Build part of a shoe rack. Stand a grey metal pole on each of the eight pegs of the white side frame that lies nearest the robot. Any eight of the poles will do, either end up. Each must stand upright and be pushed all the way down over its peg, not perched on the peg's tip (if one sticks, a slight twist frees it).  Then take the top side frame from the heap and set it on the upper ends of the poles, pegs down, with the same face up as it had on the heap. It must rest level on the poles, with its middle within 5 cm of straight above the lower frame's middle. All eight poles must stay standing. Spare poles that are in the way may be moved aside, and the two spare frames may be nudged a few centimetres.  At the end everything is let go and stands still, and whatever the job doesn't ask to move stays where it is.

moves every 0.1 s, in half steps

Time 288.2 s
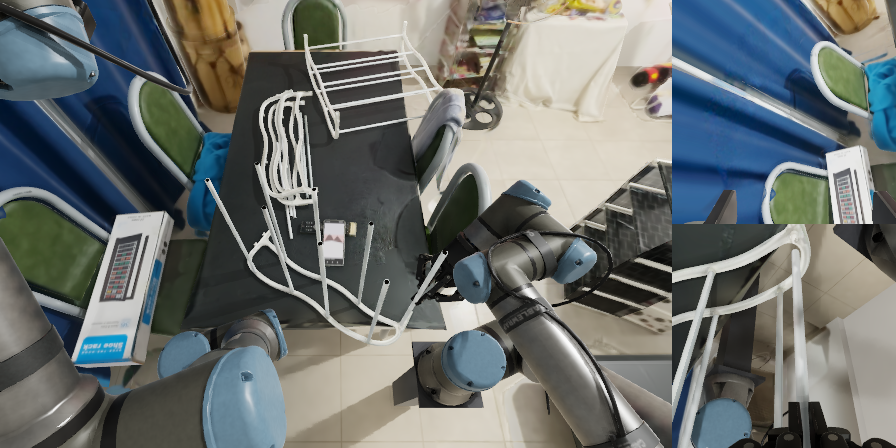C559 R541684310443571458559500419009 L394560367446565553578563502087

R505502504
R503502503
R503502503
R503502505
R505504505
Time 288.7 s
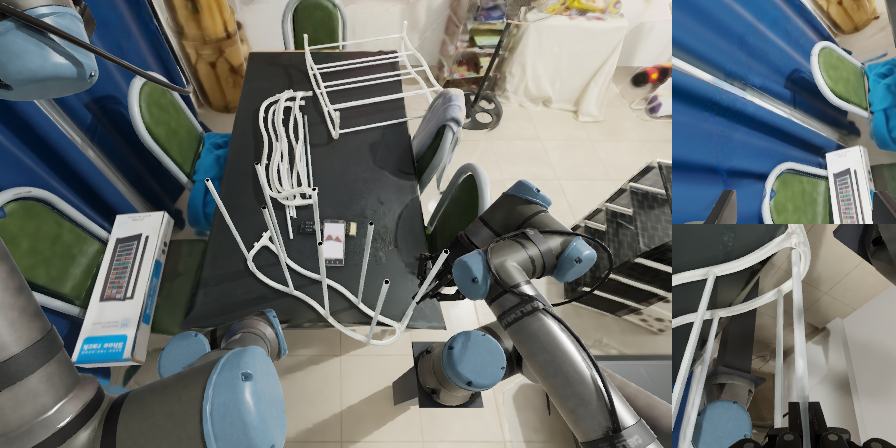C559 R542684311443570458559500419009 L394560367446565553578563502087

R505502505
R503502503
R501502502
R502504501
R500506500
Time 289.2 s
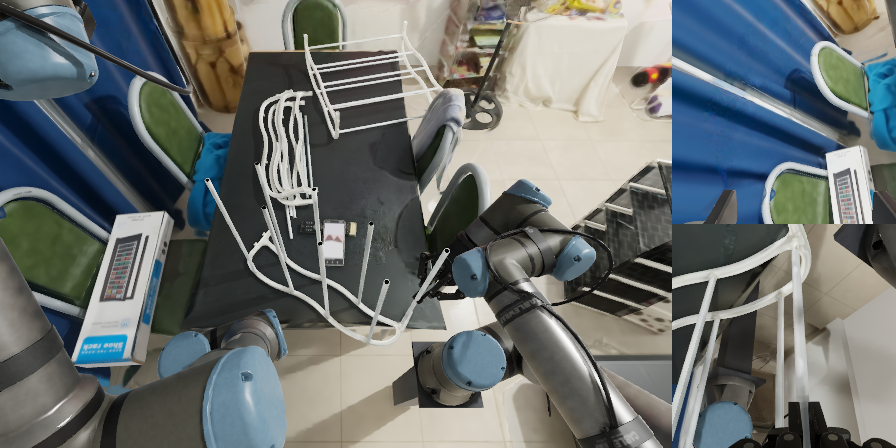C559 R543685311443570458559500419009 L394560367446565553578563502087

R498506499
R498506499
R499504498
R499504498
R497504497
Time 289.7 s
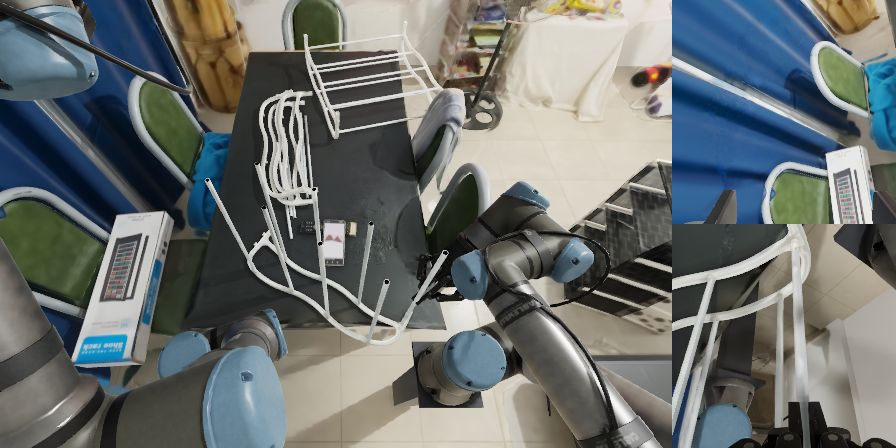C559 R542686311443571458559500419009 L394560367446565553578563502087

R496506499
R499504498
R498504499
R500504500
R500506500
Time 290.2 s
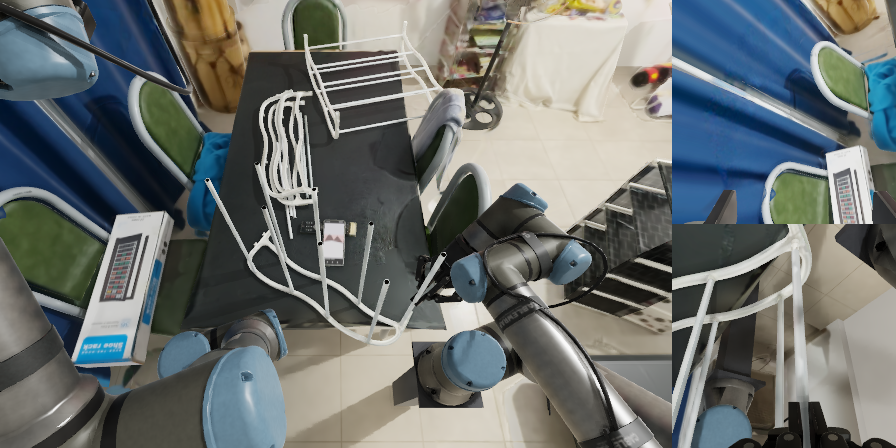C559 R542687311443571458559500419009 L394560367446565553578563502087

R502506501
R502506501
R501506502
R500504500
hold
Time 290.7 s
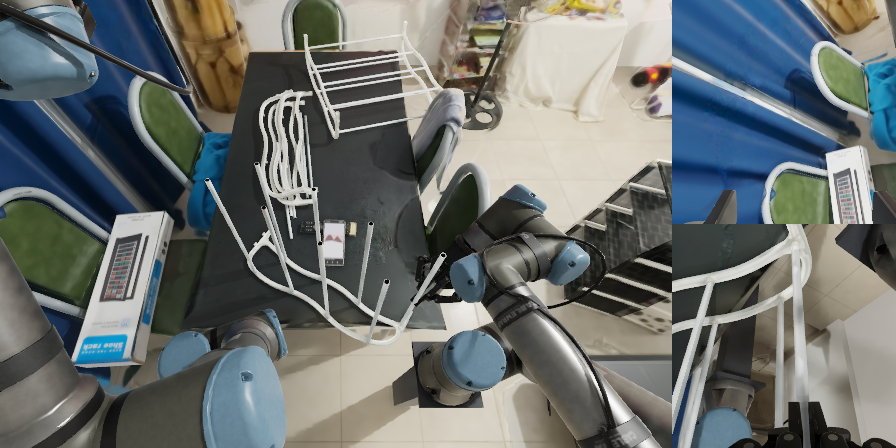C559 R542688311443570458559500419009 L394560367446565553578563502087

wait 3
R502502501
R502504501
R502506501
R500506500
R499506502
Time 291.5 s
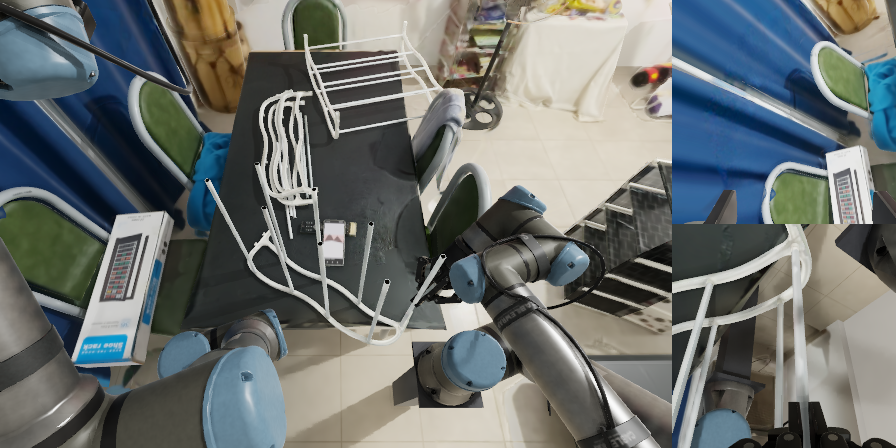C559 R542689311443571458559500419009 L394560367446565553578563502087

R499506502
R500506500
R500506500
R500506500
R500506500
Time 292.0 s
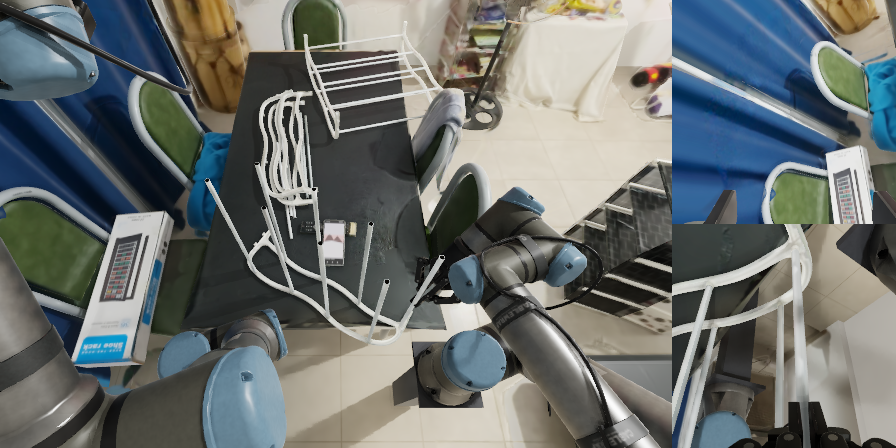C559 R542690311443571458559500419009 L394560367446565553578563502087

R500506500
R500506500
R500500500
R500500500
R500498500
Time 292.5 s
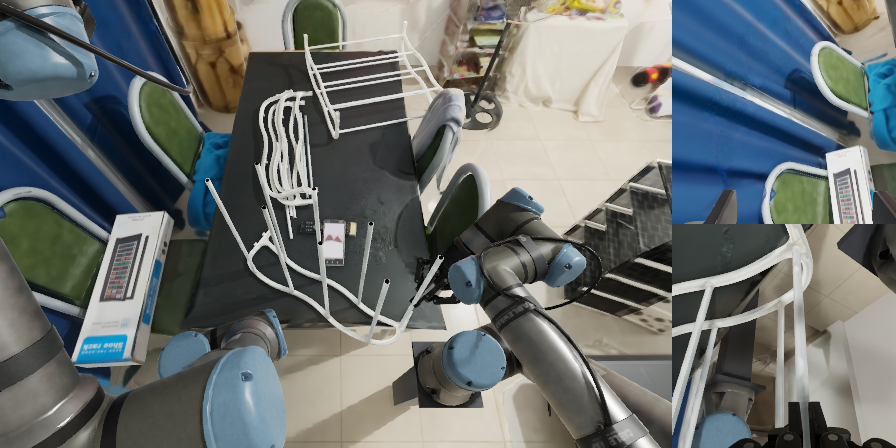C559 R542690311443570458559500419009 L394560367446565553578563502087

hold
hold
hold
hold
R500500500500500500516
R500500500500500500516
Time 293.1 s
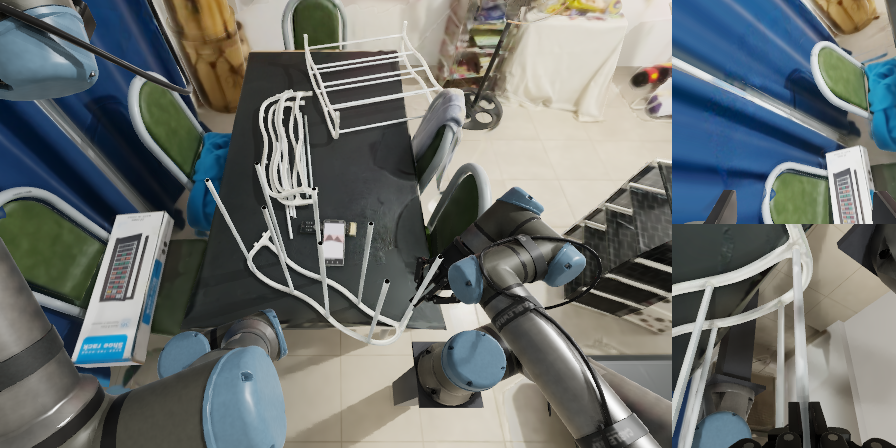C559 R542690311443571458559500419014 L394560367446565553578563502087

R500500500500500500516
R500500500500500500505
hold
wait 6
R517478513
R537454525
